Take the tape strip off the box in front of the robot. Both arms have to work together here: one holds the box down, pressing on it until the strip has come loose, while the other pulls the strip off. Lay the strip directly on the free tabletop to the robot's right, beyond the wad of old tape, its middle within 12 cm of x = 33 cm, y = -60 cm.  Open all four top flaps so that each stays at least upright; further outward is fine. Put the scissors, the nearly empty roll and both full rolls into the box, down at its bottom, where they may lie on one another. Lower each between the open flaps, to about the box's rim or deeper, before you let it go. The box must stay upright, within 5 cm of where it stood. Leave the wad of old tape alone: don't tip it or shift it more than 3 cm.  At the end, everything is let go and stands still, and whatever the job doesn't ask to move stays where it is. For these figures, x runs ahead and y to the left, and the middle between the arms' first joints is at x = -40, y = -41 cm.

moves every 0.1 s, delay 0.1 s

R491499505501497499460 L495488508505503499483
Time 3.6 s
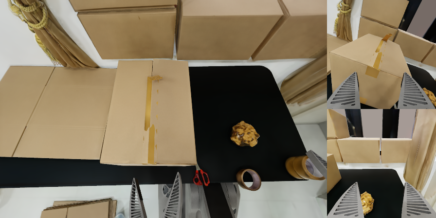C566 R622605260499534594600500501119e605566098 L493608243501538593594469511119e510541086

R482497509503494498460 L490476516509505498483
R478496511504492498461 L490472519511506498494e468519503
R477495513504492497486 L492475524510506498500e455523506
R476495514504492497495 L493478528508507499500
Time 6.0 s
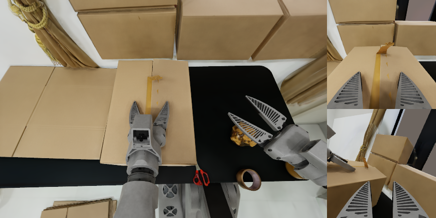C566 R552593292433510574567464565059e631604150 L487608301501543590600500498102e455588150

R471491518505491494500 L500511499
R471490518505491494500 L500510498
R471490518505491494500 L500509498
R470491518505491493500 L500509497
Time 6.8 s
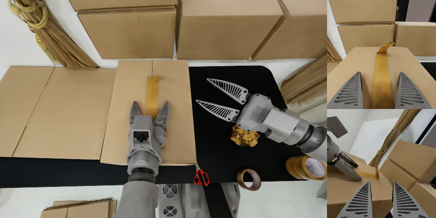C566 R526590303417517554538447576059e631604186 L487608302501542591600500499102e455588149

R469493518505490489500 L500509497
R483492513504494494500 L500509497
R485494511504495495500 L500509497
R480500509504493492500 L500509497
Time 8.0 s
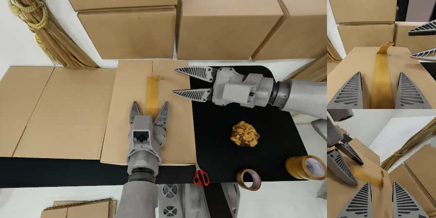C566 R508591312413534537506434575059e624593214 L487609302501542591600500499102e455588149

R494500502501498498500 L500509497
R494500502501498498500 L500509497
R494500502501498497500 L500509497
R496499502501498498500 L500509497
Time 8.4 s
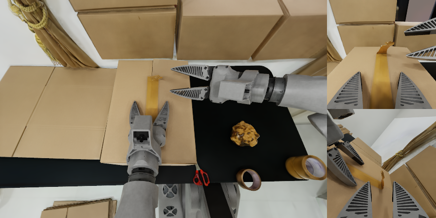C566 R506592313413536534501433574059e623591217 L487609302501542591600500499102e455588149

R498498501 L500509497
L500509497
L500509497
L500509497
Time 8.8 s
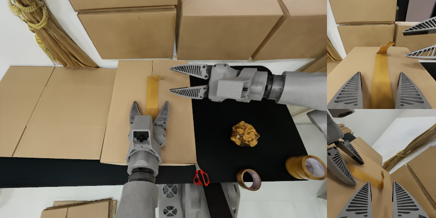C566 R506591313413536534501433574059e621590218 L487609302501542591600500499102e455588149

L500509497
L500509497
L500509497
L500509497
L500509497
R491504504500500500492 L500511497
R482508509500500500492 L500512497
R479508512501501500493 L500514497
R478507512 L500515497
R479507510 L500515496497500500500
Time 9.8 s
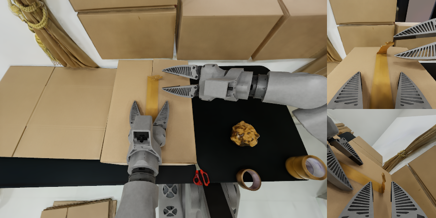C566 R497595317413537534500433574049e616589220 L487609302501541591600500499102e455588149

R482505509 L500515496497500500500
R486503508 L500514496497500500500
R489502506 L500514496496500500500
R491502505 L500515495496501500500
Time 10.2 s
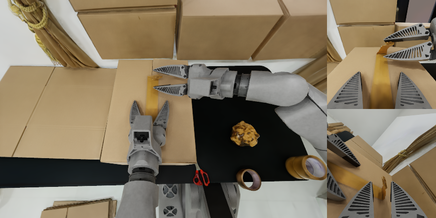C566 R491598319413537534501433574049e611587222 L487609302501541591600500499102e455588149

R495501504 L500515495497501500500
R499500502500500500460 L500514495497500500500
R501500502500500500460 L500515495496500501500
R501500501500500500473 L500515495496500501500
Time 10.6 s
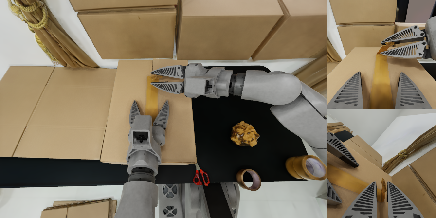C566 R490597321414536535502432573013e610586222 L487609302501541591600500499102e455588148

R499503497500499499489 L500514495496500500500
R499503497500500499489 L500514495497500500500
R499503497499500500489 L500514495497500501500
R499503497 L500514495497501501500
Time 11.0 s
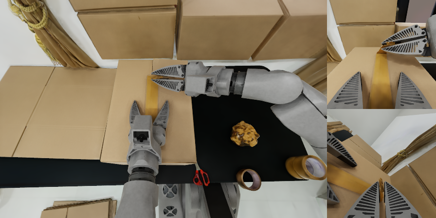C566 R490597321414536535501432573013e610586223 L487609302501541591600500499102e455588149

R500504497 L500514495496501500500
R500503498498499500490 L500515495496500500500
R499501499496499500490 L500515495497500500500
R499500499495500500490 L500514495497500501500
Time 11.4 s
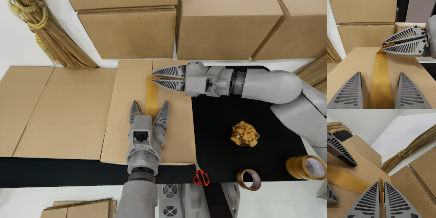C566 R490597321413537534501433574012e609586223 L487609302501541591600500499102e455588149

R499499500495500500490 L500514495496500501500
R500497500497500500490 L500514495496500500500
R500494499 L500514495497500500500
R499494499 L501514495497501500500
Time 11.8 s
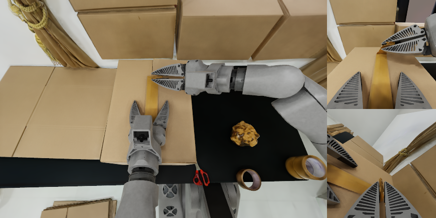C566 R490597321414539533500436577012e608585224 L487609302501541591600500499102e455588149

R499494499501500501490 L501514495497501500500
R500494499 L500514495496500500500
R501495499502500500490 L500514495496500500500
R502498501 L501514495496500501500
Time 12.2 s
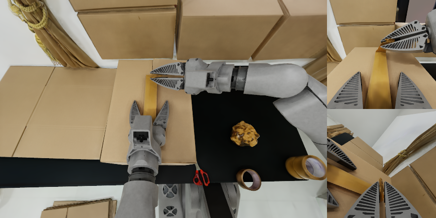C566 R489594320413538533500435576012e609585224 L487609302501541591600500499102e455588149

R502501502 L501514495497501501500
R502502501 L500514495497501500500
R502502501 L500514495497500500500
R502502501 L501514495496500500500
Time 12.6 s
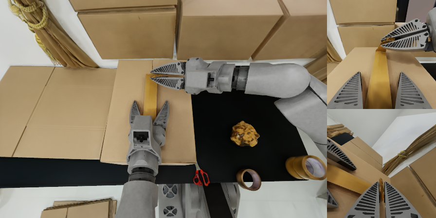C566 R490594320413538533500434575012e609585224 L487609302501541591600500499102e454588149

R501501501 L501514495496500500500
L500514495497501501500
L500514495497501501500
L501514495496500500500
